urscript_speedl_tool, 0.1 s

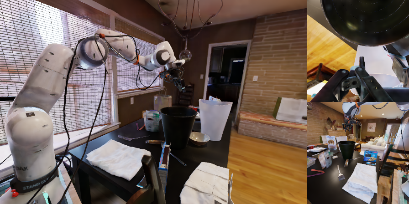R 208 107 910, 45 88 12, -26 0 97, 50. Camera 537, 0 21 98, 100 -2 0

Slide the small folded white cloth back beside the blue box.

speedl(in_tool([0.004, 0.002, 0.000, 0.00, 0.00, 0.00]), a=5)
rq_move(112)
